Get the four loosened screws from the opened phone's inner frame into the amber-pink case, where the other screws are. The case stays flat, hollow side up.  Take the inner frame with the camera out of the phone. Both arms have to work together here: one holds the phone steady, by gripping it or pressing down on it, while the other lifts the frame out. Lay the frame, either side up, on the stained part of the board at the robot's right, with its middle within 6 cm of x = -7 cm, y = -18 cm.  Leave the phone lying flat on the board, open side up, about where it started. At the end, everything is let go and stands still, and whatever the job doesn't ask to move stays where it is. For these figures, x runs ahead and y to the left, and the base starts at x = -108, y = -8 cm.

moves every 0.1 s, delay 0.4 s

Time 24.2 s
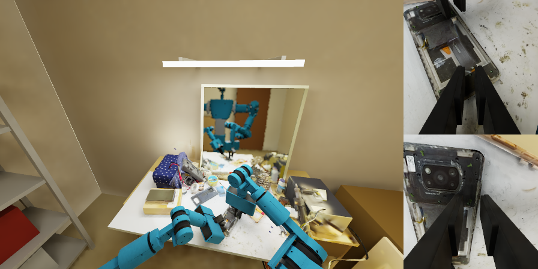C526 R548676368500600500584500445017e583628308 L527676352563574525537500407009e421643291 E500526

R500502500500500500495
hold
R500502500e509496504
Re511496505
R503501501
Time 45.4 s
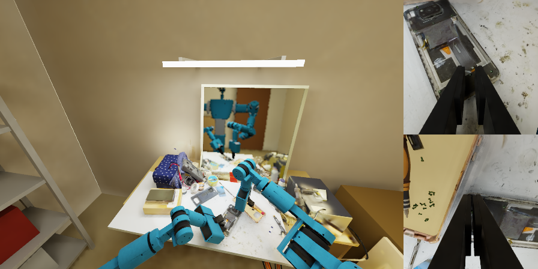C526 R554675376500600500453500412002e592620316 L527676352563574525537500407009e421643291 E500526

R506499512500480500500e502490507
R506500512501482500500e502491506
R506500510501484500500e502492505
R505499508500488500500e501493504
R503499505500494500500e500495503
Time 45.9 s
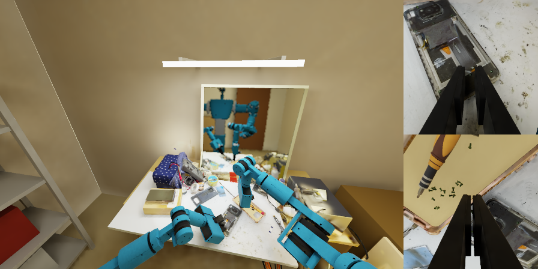C526 R556675383500600499496499400002e592614320 L527676352563574525537500407009e421643291 E500526

R501499502e500498501
hold
hold
hold
hold
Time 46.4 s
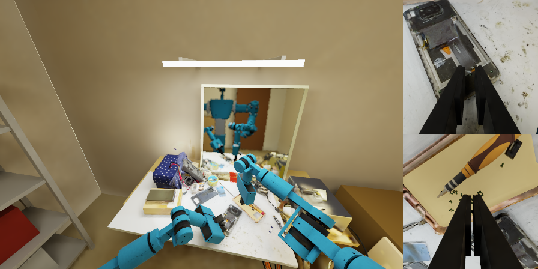C526 R559676387500600500513500401002e593611321 L527676352563574525537500407009e421643291 E500526

R500503501
R500506502
R500506501
R500505501
R500504501
R500502500500499500514
R500500499500499500507
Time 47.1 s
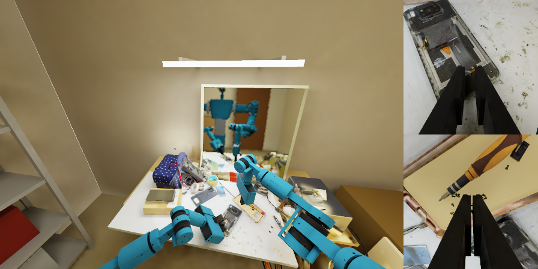C526 R559677388500600500513500401002e593611321 L527676352563574525537500407009e421643291 E500526

R500498500
R500496500
R500489500500500500508
R500482500500500500508
R500488501
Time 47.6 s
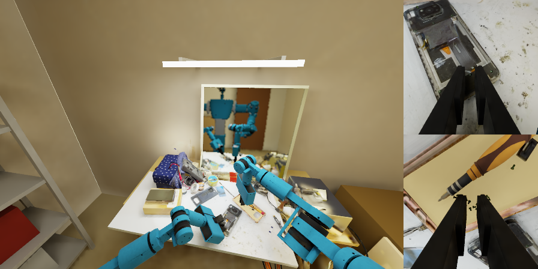C526 R559678388500600500514500401009e592611322 L527676352563574525537500407009e421643291 E500526

R500497501
hold
hold
R499501499500498500500e499500500
R495502498500491500500e498500500
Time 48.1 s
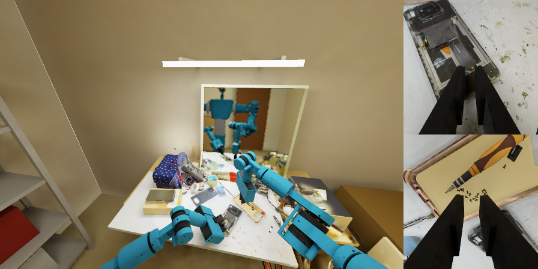C526 R558673388500600501515501401015e593609322 L527676352563574525537500407009e421643291 E500526

R490502497500483500500e495500500
R487503496500477500500e493500499
R485504495500473500500e493500499
R484504494500472500500e493500499
R484504495500473500500e492500499
R487504495500476500500e493500499
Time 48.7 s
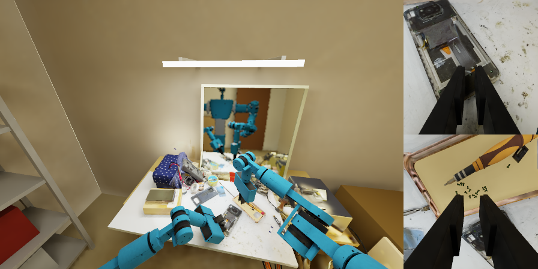C526 R556674387500600500538500407015e592609322 L527676352563574525537500407009e421643291 E500526

R490502496500482500500e495500499
R493501497500489500500e496499500
R497500499500496500500e498499500
hold
hold
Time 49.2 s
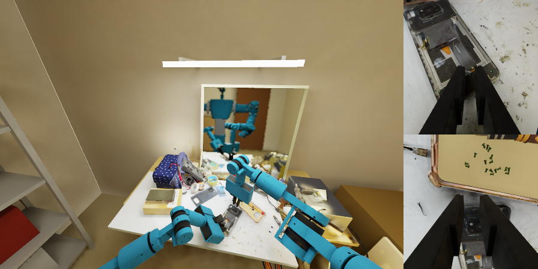C526 R548676384500600500576500435015e588610322 L527676352563574525537500407009e421643291 E500526

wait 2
R499501500
R499502500
R499502500
R499502501
R499501500
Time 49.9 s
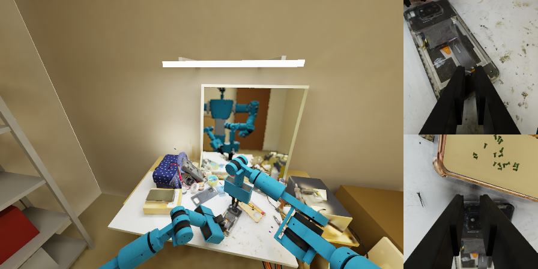C526 R547676384500600500578500438015e588610322 L527676352563574525537500407009e421643291 E500526

R499501500500500500495
R500502500500500500495
hold
R500502500
R500502500
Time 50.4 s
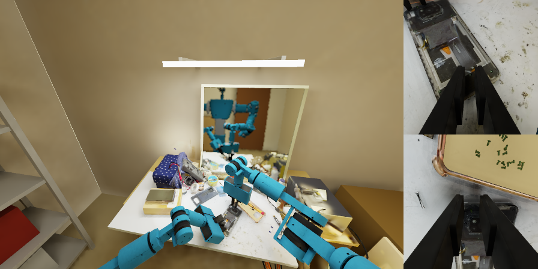C526 R546677384499600500578501438013e587610321 L527676352563574525537500407009e421643291 E500526

R500502500
hold
R500502500
hold
R500502500
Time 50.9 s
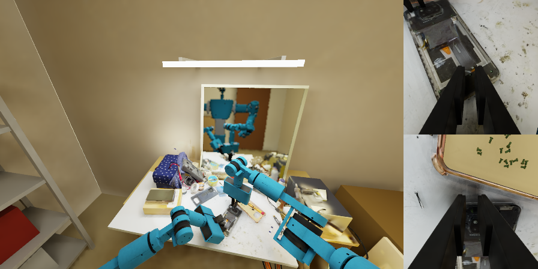C526 R546678384499600500578501438011e587610321 L527676352563574525537500407009e421643291 E500526

R500500500
R500500500
R500500500
R500499499
hold
R500500500500500500495
R500500500500500500495
R500500500500500500495
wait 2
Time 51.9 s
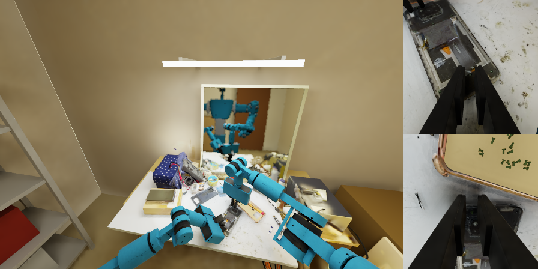C526 R546678384499600501579501438007e587610321 L527676352563574525537500407009e421643291 E500526

R500499500
R500492500
R500485500
R500490500
R500497501
hold
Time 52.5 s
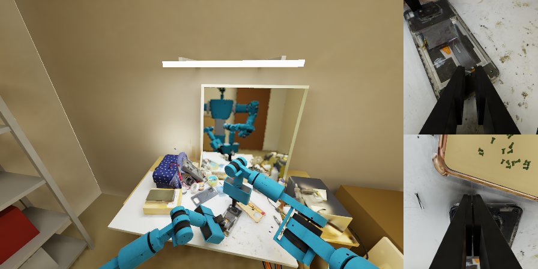C526 R546677384500600500579500439001e587610321 L527676352563574525537500407009e421643291 E500526

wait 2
R514501502e510502500
R541502507e527505500
R547502507e530505499
R524501503e515502499
R505500501
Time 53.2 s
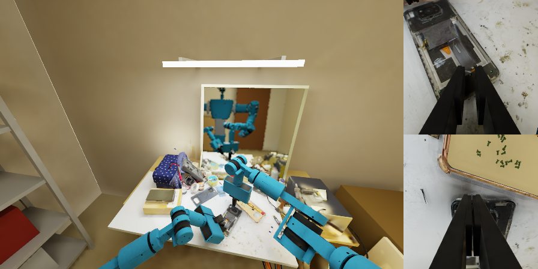C526 R548675384500600501579501439001e589609322 L527676352563574525537500407009e421643291 E500526

hold
hold
hold
hold
hold
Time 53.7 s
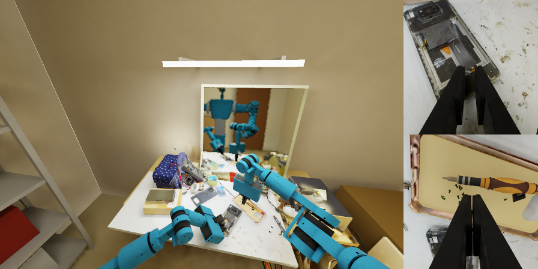C526 R561675387500600501579500438001e597611322 L527676352563574525537500407009e421643291 E500526

R498502499
R496505497
R497503498
R499504500
R500506500
R500505499
R500502500500500500508
R500500500500500500508
R500497500500500500506
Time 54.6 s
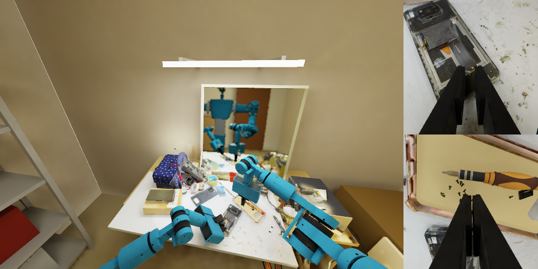C526 R559677386500600500579501438001e596612321 L527676352563574525537500407009e421643291 E500526

R500496500
R500489500500500500507
R500482500500500500507
R500487501500500500535e496498501
R500495501500501500532e495501500
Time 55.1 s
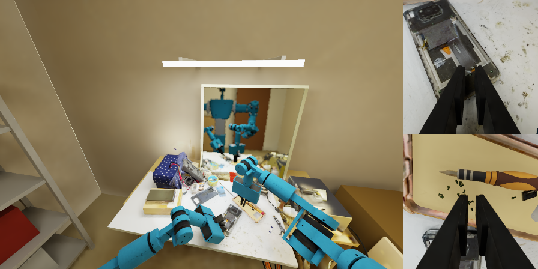C526 R559678386499600500579501438008e596612321 L527676352563574525537500407009e421643291 E500526

R499499500500501500519
hold
hold
hold
R486504491e494505497
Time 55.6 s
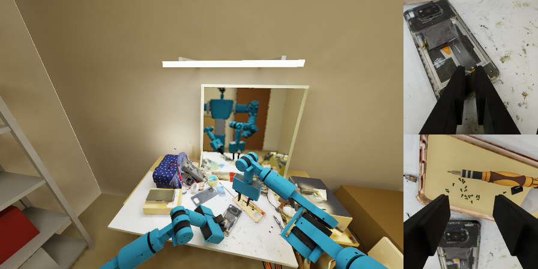C526 R559672386500600501579500438045e595611321 L527676352563574525537500407009e421643291 E500526

R459511474500499500500e483514490
R454512470e481515489
R477506484e491507494
R496502497
hold
hold
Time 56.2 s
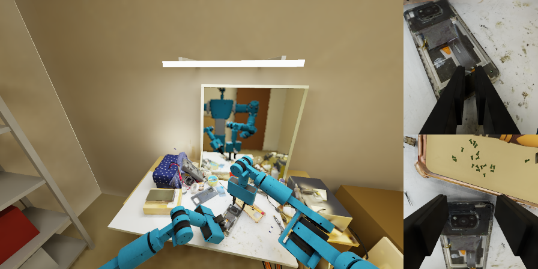C526 R549675379499600500579501438047e592614320 L527676352563574525537500407009e421643291 E500526

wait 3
R501500502
R501500502
R500501501500500500495
R500502500500500500495
hold
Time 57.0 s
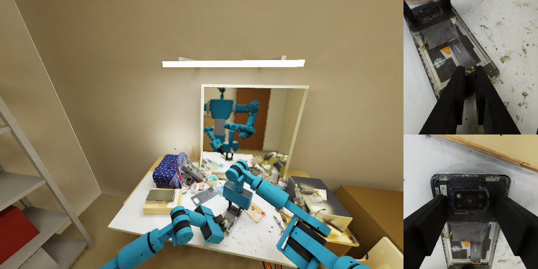C526 R545676376499600500579500439047e589616318 L527676352563574525537500407009e421643291 E500526

R500501500
R500501501
R500502500
hold
R500501500
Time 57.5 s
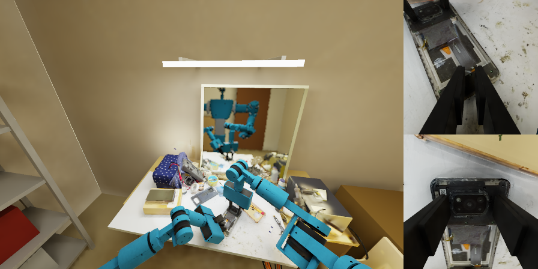C526 R545677377500600500579500438043e589616318 L527676352563574525537500407009e421643291 E500526

R499502500
hold
R500501500
R500502500
hold
R500501500
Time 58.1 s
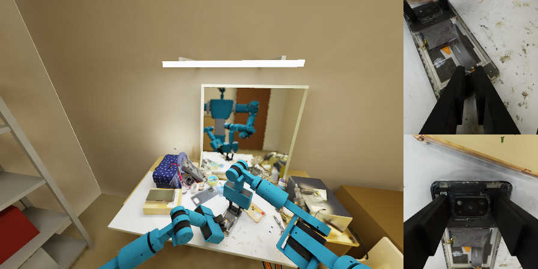C526 R545678377500600500579500438043e589616318 L527676352563574525537500407009e421643291 E500526

R500500500
hold
R500500500
R501499500
R501498499
hold
R500499500500500500495
R500500500500500500495
R500500500500500500491
R500499500500500500491
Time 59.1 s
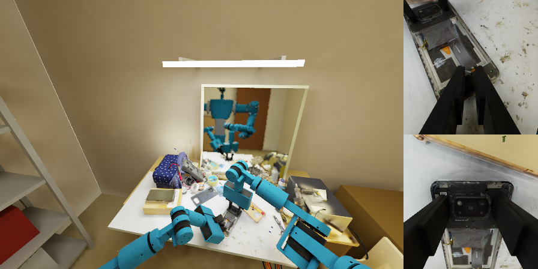C526 R545678377499600500579501439043e589616318 L527676352563574525537500407009e421643291 E500526

R500500500500500500491
R500500500500500500495
R500499500500500500495
R500498500500500500495
R500493500500500500505
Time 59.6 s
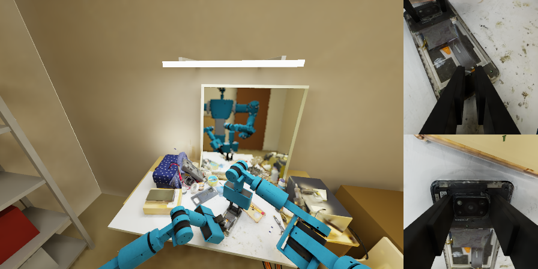C526 R545678377499600500579501439035e589616318 L527676352563574525537500407009e421643291 E500526

R500488500
R500485500
R500483501
R500489501
R499497501
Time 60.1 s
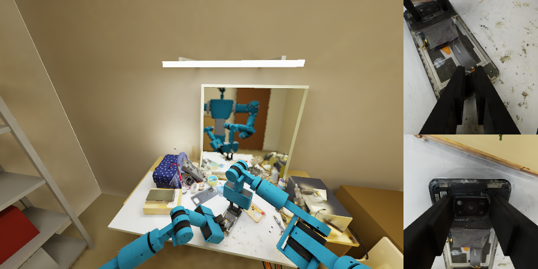C526 R545677377500600500579500439035e589616318 L527676352563574525537500407009e421643291 E500526

hold
hold
R502500498e504502499
R508502492e513507496
R515504484501500501500e525514492
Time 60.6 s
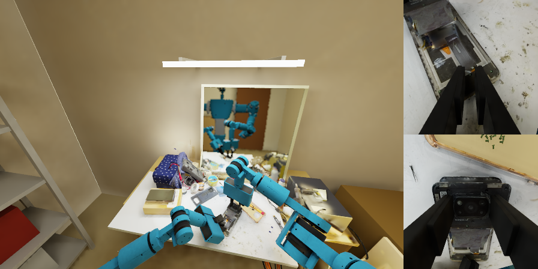C526 R545671377500600500579500439035e591614319 L527676352563574525537500407009e421643291 E500526

R522506476e535518488
R525507469501498500500e540518484
R528508463500497500500e542518481
R529508459499497499500e541516480
R526507460499497499500e536513481
R520505468e528509483
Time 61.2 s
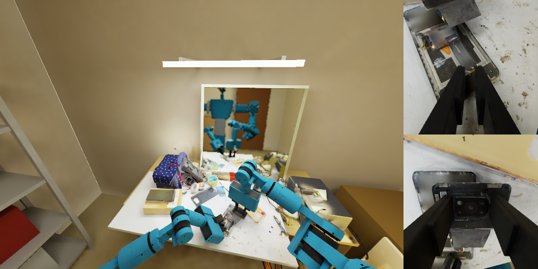C526 R553672367498600502580502440035e603620315 L527676352563574525537500407009e421643291 E500526

R513502480500499499500e518505490
R505501492e506501496
hold
hold
hold
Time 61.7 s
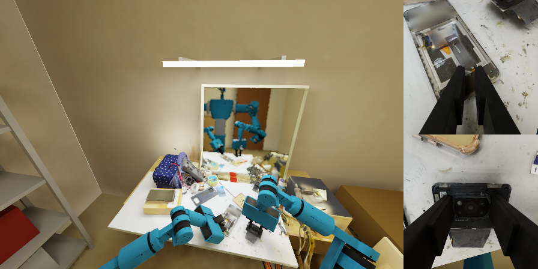C526 R566676349500600501582501443035e620626307 L527676352563574525537500407009e421643291 E500526

hold
R500501500
R500502500
R500502500
R501502500
R500502500
R500503500
R500503500
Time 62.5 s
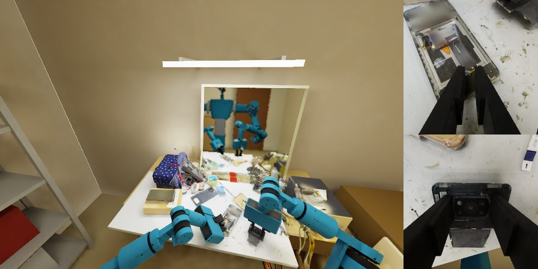C526 R566676348500600500582500443035e621627306 L527676352563574525537500407009e421643291 E500526

R500502500
R500502500
R500503500
R501503500
hold
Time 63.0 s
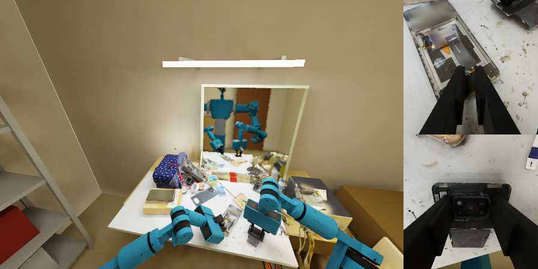C526 R566677348500600500582500443035e621627306 L527676352563574525537500407009e421643291 E500526

hold
hold
hold
hold
R500500500500499500514
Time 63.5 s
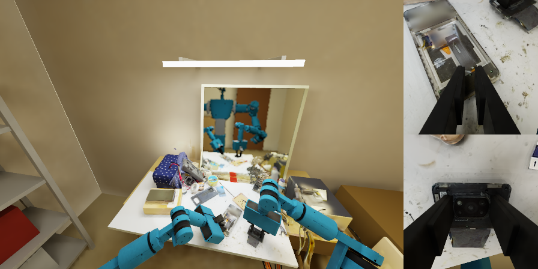C526 R566678348500600500582500443035e621627305 L527676352563574525537500407009e421643291 E500526

R500500500500499500507
hold
hold
hold
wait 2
R500493500500500500510 L500494499
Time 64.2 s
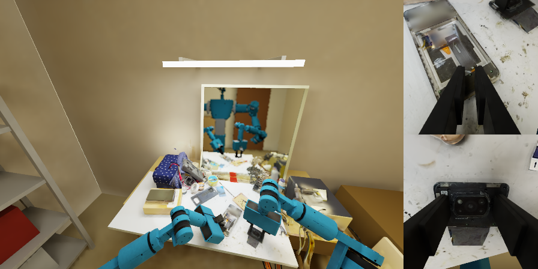C526 R566678348500600500583500444043e621627305 L527676352563574525537500407009e421643291 E500526

R500486500500500500510 L500487499
R499477500 L490476496
R499469501 L480467493
R499475502 L482472494
R499483501 L486482495e496503496
R499491500 L492491497e501503495
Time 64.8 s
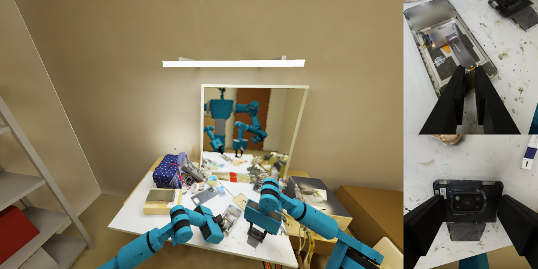C526 R566674348501600499583499444052e621626307 L525672351562575525538499407009e420643292 E500526

R500498501 L499498499
hold
hold
hold
hold
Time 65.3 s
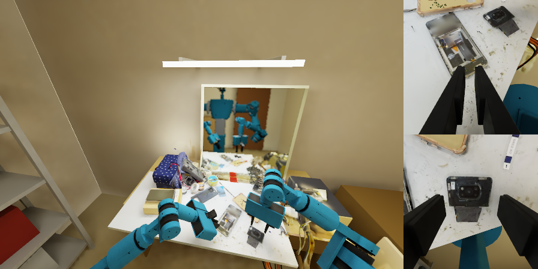C526 R566666348501600500583499444052e620623310 L518663349562575525538500407009e418643292 E500526

hold
hold
hold
hold
hold
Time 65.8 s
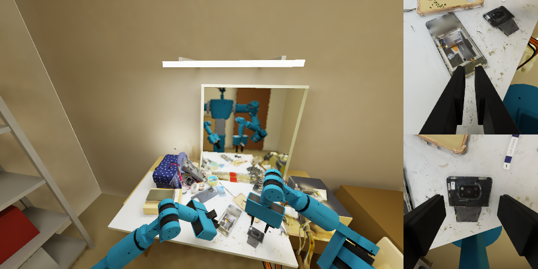C526 R566666348501600500583499444052e620623310 L518663349562575525538500407009e418643292 E500526

hold
hold
hold
hold
hold
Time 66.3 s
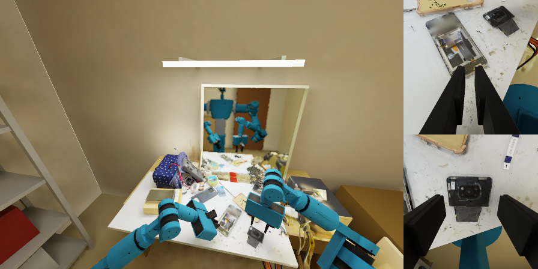C526 R566666348501600500583499444052e620623310 L518663349562575525538500407009e418643292 E500526

done
